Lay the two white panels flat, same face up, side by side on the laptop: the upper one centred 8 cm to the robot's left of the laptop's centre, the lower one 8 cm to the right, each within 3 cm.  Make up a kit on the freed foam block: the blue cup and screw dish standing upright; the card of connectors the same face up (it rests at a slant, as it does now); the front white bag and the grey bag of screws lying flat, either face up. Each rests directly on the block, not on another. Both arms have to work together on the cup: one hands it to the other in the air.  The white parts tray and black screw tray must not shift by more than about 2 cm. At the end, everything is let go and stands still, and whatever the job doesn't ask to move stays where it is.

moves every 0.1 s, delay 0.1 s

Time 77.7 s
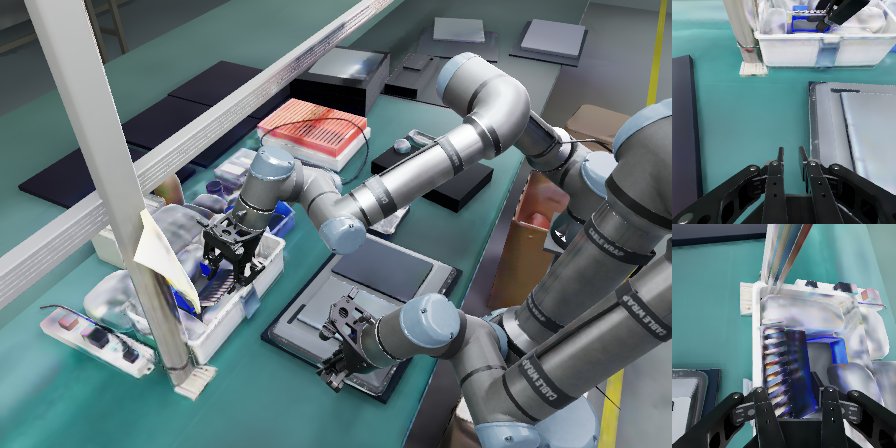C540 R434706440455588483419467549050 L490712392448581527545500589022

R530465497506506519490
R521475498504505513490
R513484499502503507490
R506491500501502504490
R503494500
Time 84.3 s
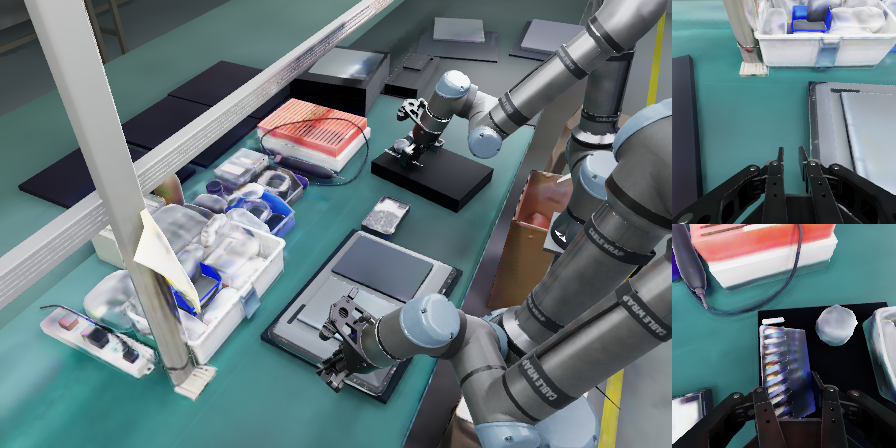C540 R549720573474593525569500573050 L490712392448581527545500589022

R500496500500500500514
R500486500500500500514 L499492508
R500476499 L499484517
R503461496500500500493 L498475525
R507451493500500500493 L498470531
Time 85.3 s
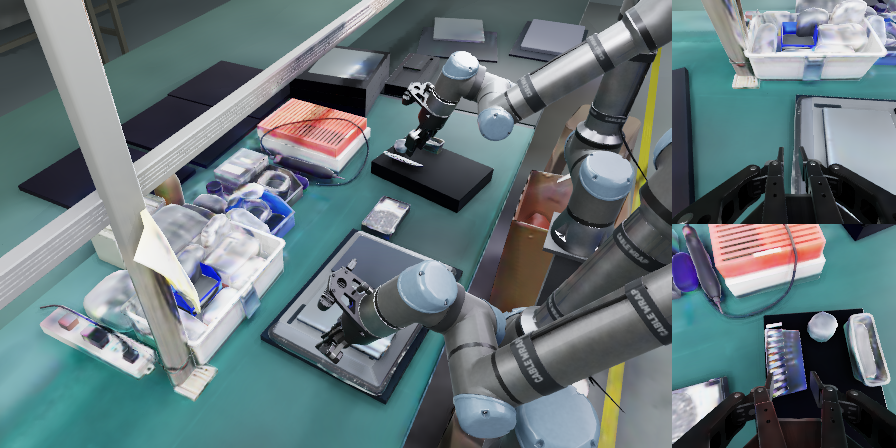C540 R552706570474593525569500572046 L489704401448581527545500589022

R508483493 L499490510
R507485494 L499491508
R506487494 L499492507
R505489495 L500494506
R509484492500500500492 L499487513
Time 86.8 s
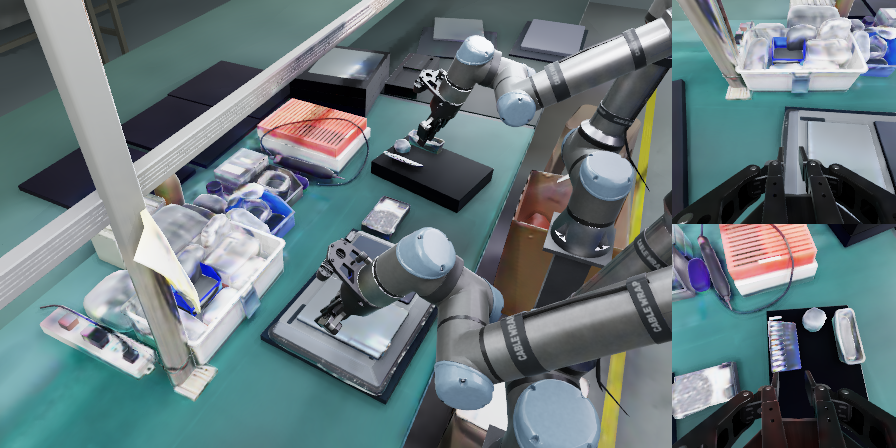C540 R557695566474593525569500572036 L489696409448581527545500589022

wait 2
L495499501
L480494505
L458487511500500501500
L432481519500501501500
L407480528501501502500
L385483536501502502500
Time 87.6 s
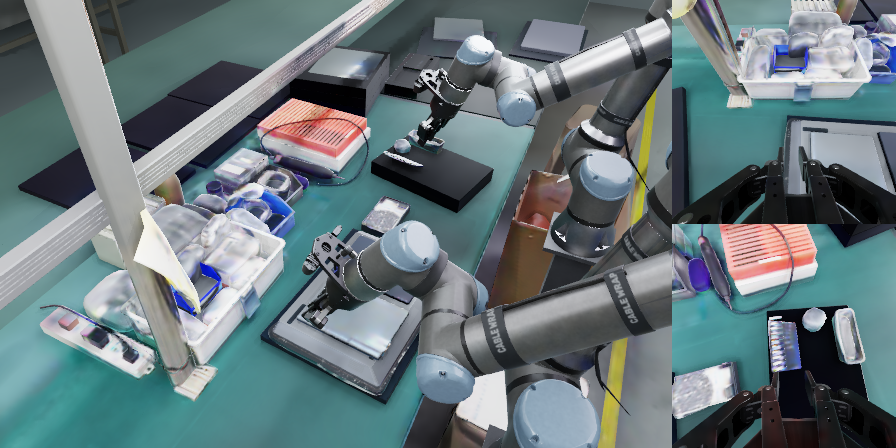C540 R557695566474593525569500572036 L480693412448581527545500589022

L405489531
L395497536
L388508540501502501500
L379518545
L403519536
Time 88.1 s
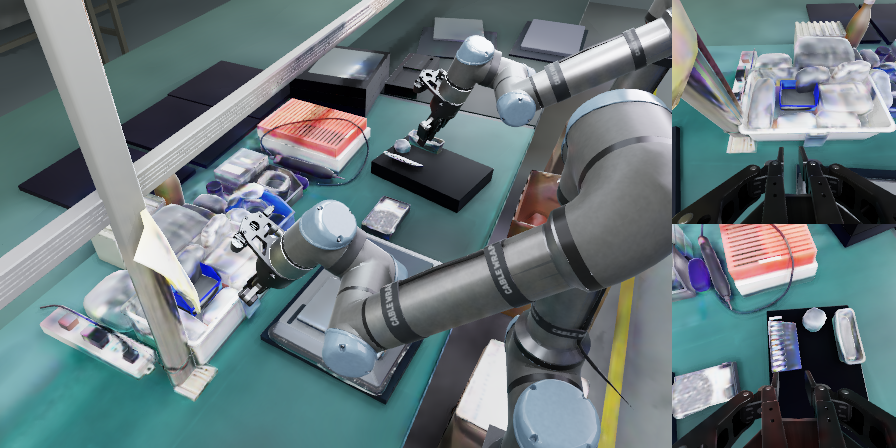C540 R557695566474593525569500572036 L449690421447580528547500588022

L406527537500502501500
L415532535
L423533533
L438529527501501501500
L458522519
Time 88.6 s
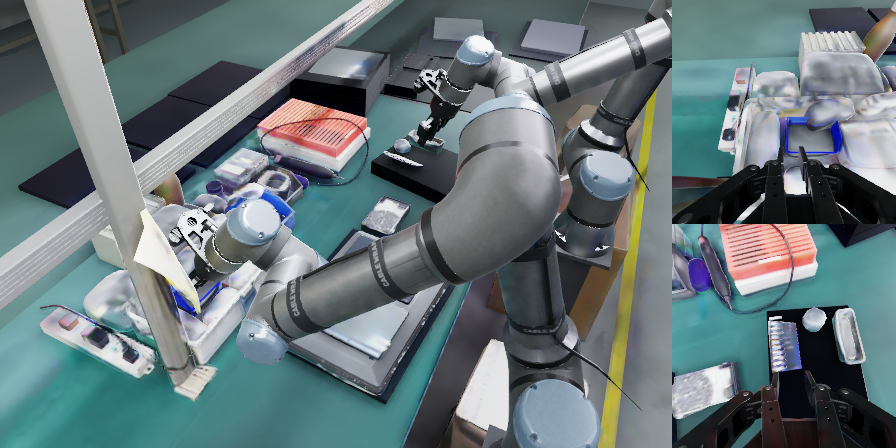C540 R557695566474593525569500572036 L420697432447579529548500587022

L475514512
L487508507
L494504503
L498502502
hold
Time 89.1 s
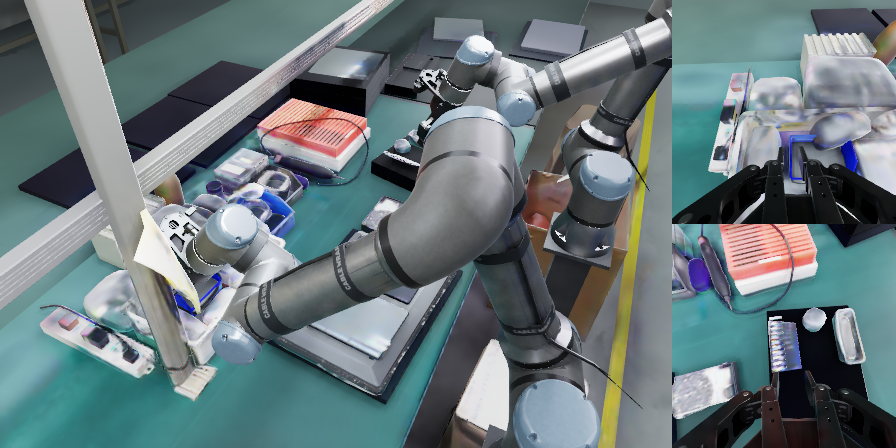C540 R557695566474593525569500572036 L412702436446579530549500587022

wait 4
L501502500499501500500
L502503501499502500500
L500508502
L499512502
L497516503
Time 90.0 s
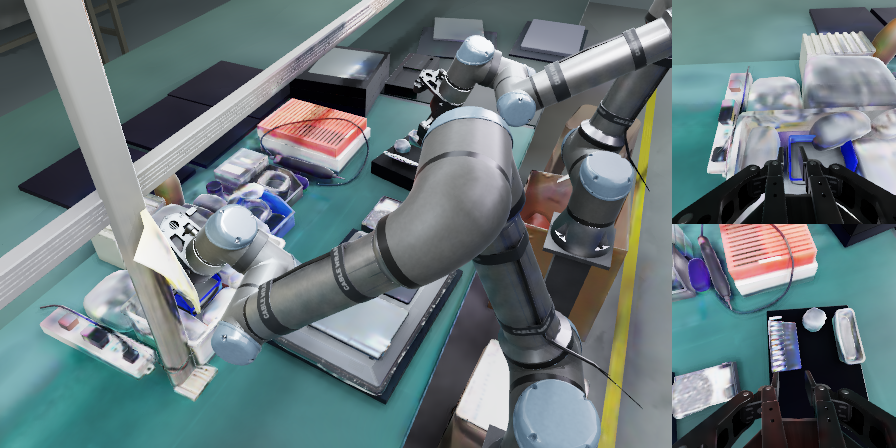C540 R557695566474593525569500572036 L412703436446579531550500587022

L496519503
L495519504
L494519504
L494517504
L494516503
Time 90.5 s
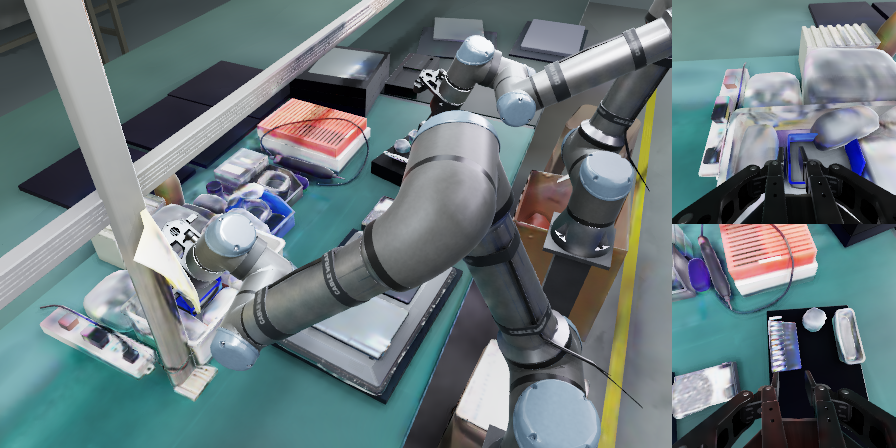C540 R557695566474593525569500572036 L411708437447579531550500586022

L495513502
L496511502
L497507501
L498504501
L498502500500501500478
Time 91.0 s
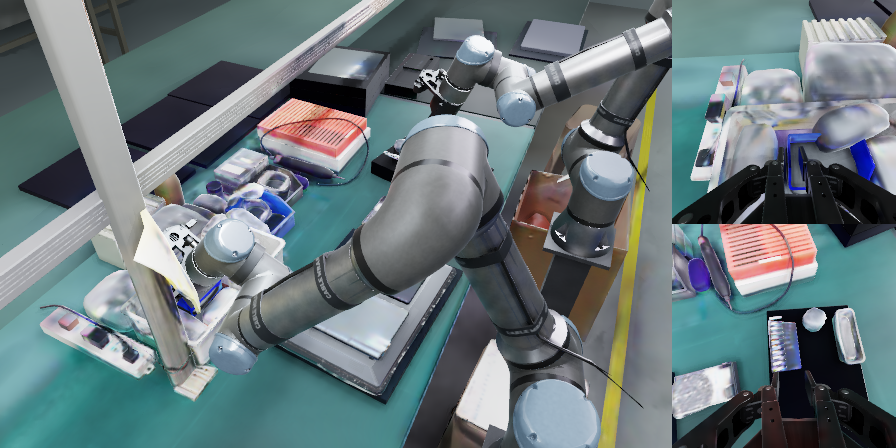C540 R557695566474593525569500572036 L410711438447579531550500586022

L498501500500501500478
L499501500500501500478
hold
L499501499500500500492
hold
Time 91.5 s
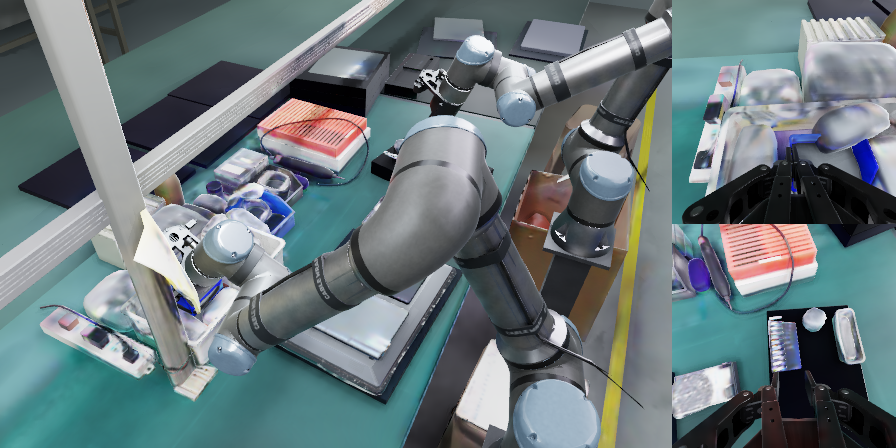C540 R557695566474593525569500572036 L409712438447579531551500586004

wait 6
L502497499
L503493499
L505486499
L507479499
L512470499
L516465499
L527460496
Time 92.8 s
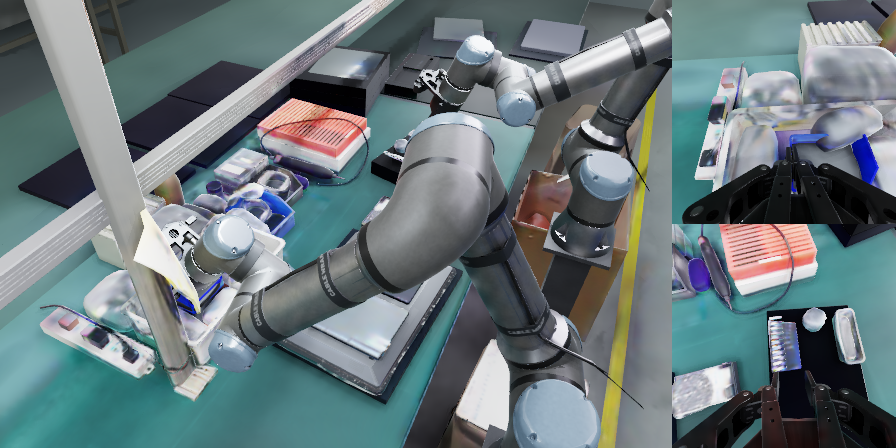C540 R557695566474593525569500572036 L411708438447579531551500586004

L537456494
L549453491
L557451489
L558454488
L555458489
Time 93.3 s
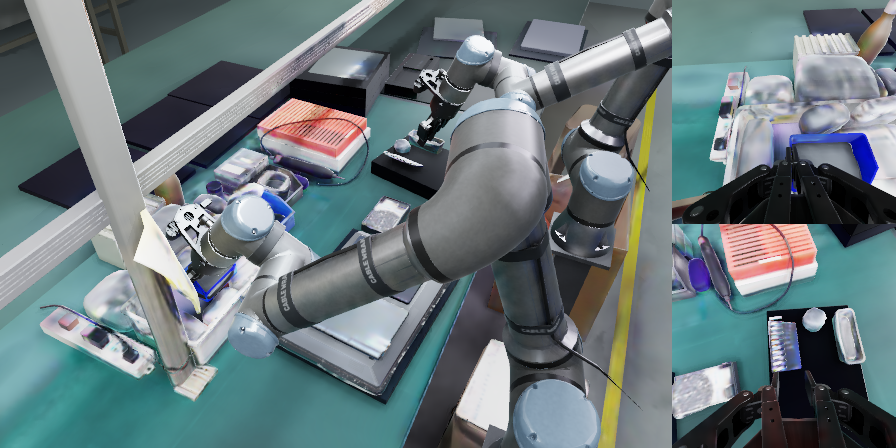C540 R557695566474593525569500572036 L422695435447579531551500586004

L541469492
L528479495
L516488497
L509493499
L505496500
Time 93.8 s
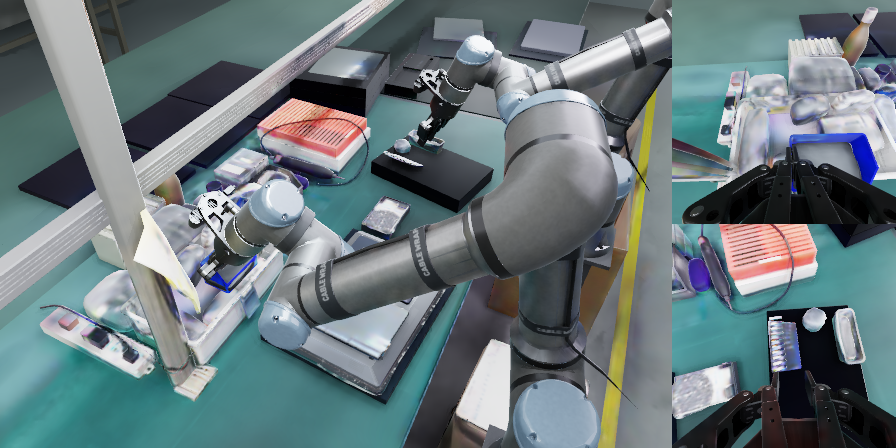C540 R557695566474593525569500572036 L433687433447579531551500586004

L503497500
L502498501
hold
hold
hold
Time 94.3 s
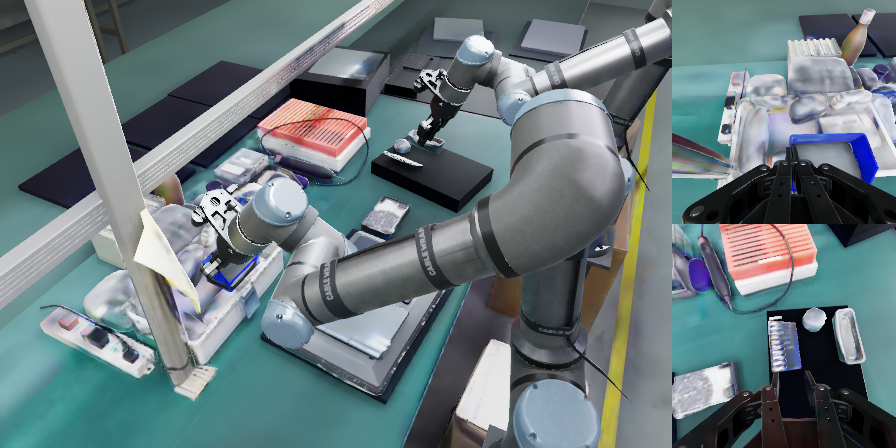C540 R557695566474593525569500572036 L434686433447579531551500586004

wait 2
L506502513500504500496
L525505548500514500496
L556509597500528499496
L553509590500526499496
L587512627499538499496
L571510598499530499496
L607513626500541500496
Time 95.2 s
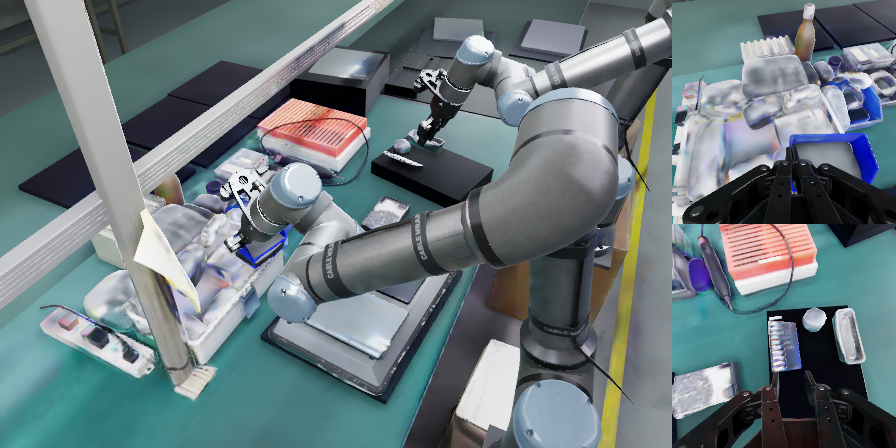C540 R557695566474593525569500572036 L447688457456579542570500572004

L587510596500532500496
L622513616500541500496
L597510587500532500496
L623512596501538500496
L595509570501529500496
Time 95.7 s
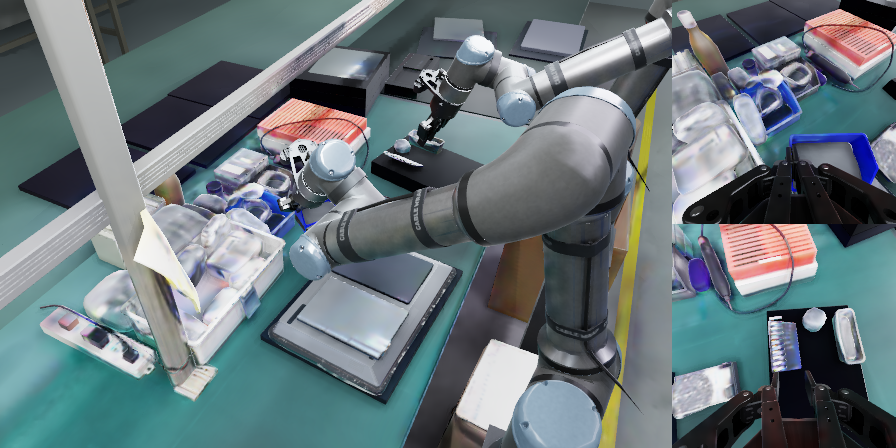C540 R557695566474593525569500572036 L477692489475579555591500541004

L606509570501531500496
L592508556501526500496
L569506540500519500496
L546504525500512500496
L525503514500507500496
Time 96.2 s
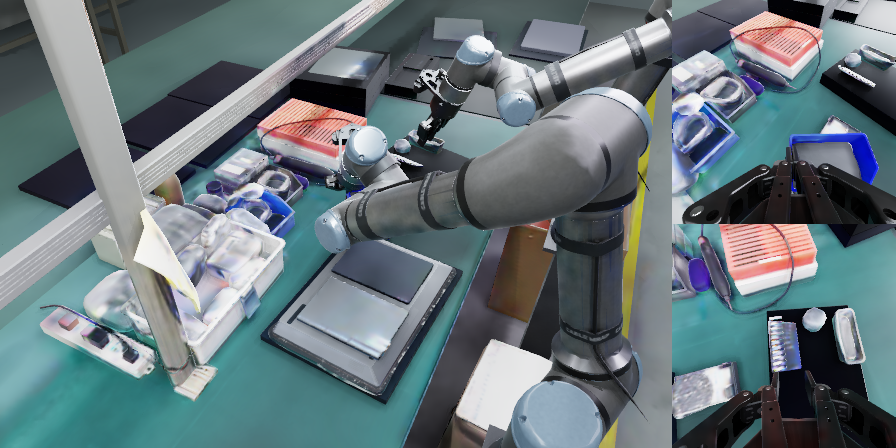C540 R557695566474593525569500572036 L505694509492579561599500513004

L512502507500503500496
L505501503
L502501502
hold
hold
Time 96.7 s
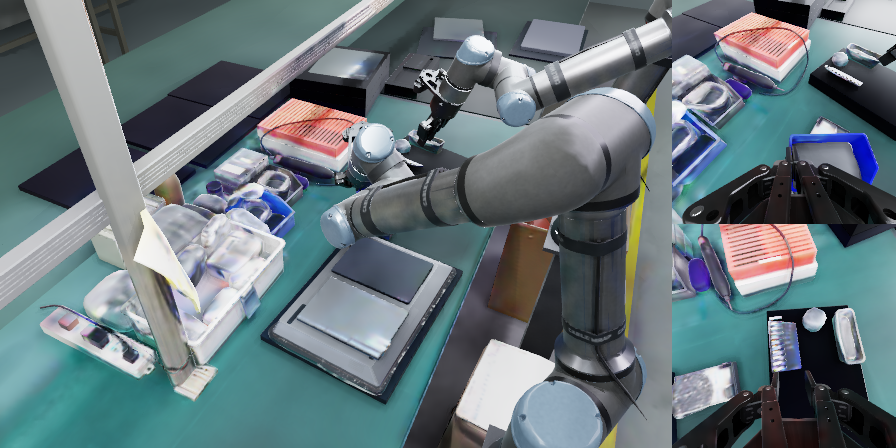C540 R557695566474593525569500572036 L510694512494579561600500509004

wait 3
R498500498499501500500
R493499492497503500500
R485497482493507500500
R476495469488511499500
R468492456483516498500
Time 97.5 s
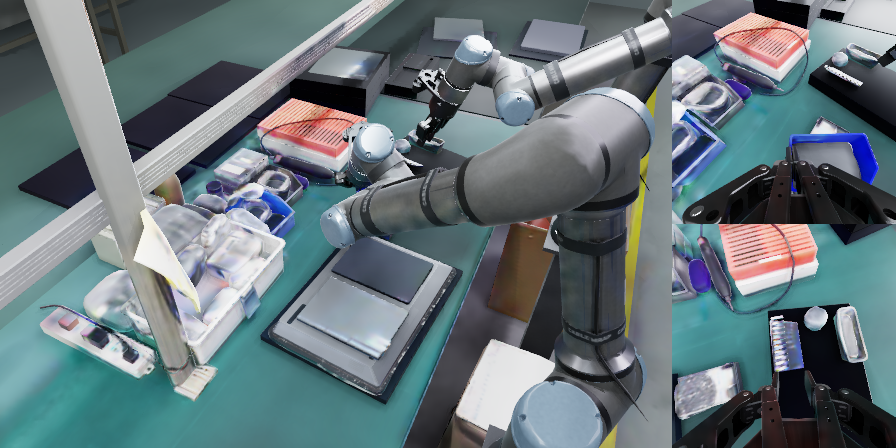C540 R556695564475594523571502571036 L510694512494579561600500509004

R462490444479521496500
R459487434477525494500
R459484426475528492500
R460482421475530489500
R464480418476531487500
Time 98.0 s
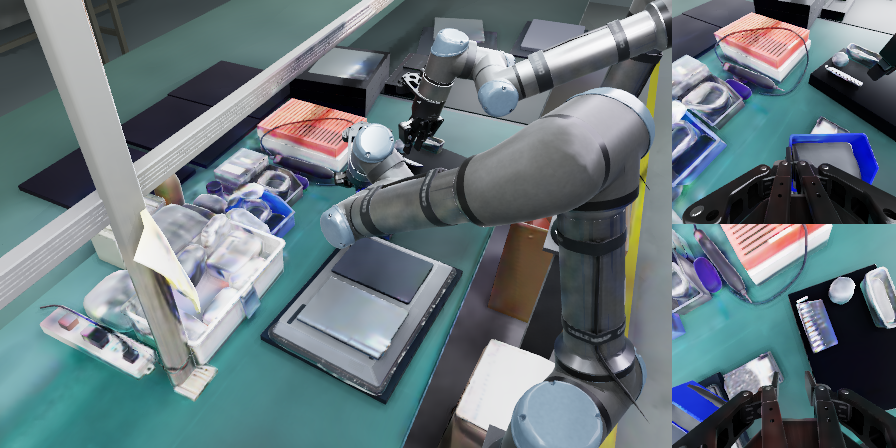C540 R545692547482598507585511552036 L509694512494579561600500509004

R468479419478531486500
R473478423481530485500
R478479431484527485500
R484482442488522487500
R489486457491516490500
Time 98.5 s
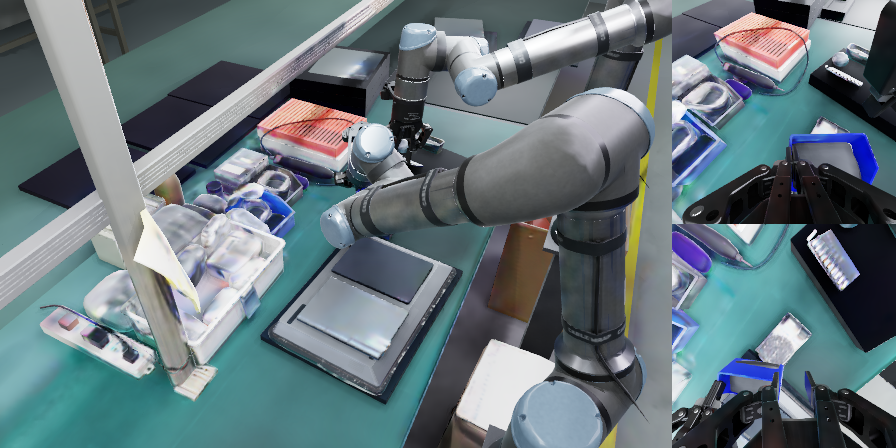C540 R536686524496599489598506521036 L509694512494579561600500509004

R493491472495511493500
R496495483497506496500
R498497491498503498500
R499499495
R499499497
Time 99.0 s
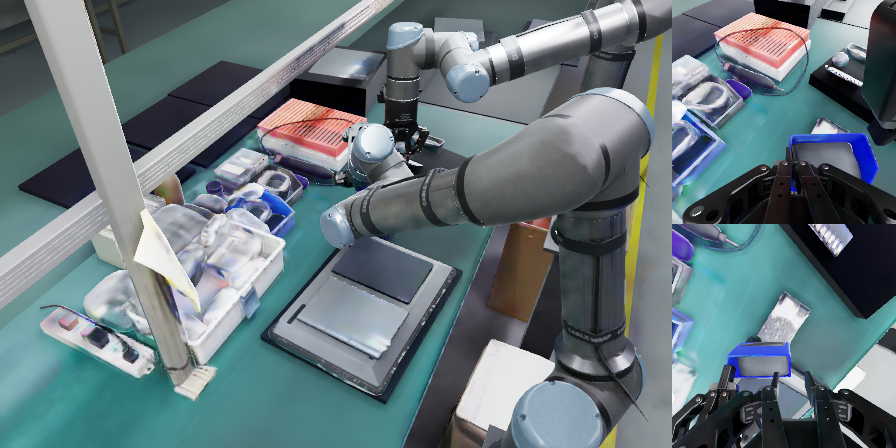C540 R534683516501599483600500509036 L509694512494579561600500509004

hold
hold
hold
hold
hold
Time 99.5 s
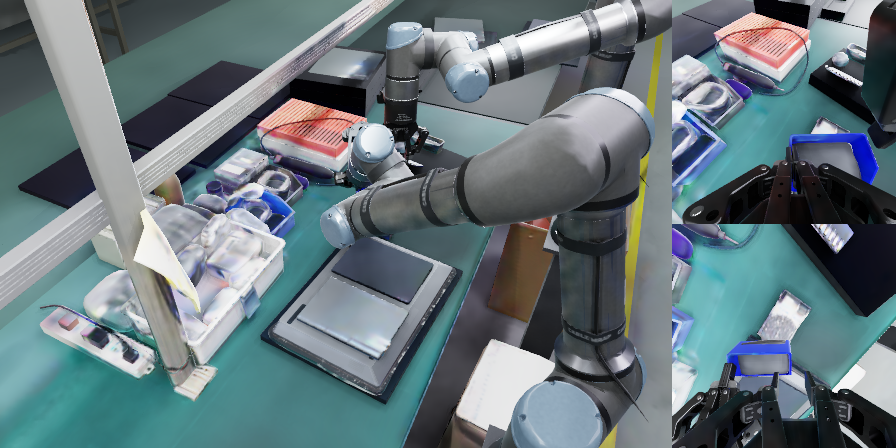C540 R534683515501598482600500509036 L509694512494579561600500509004

hold
R500503500
R500506500
R500511500500499500500
R500515500500498500500
R501514500
R501514499
R501514499
R501514499
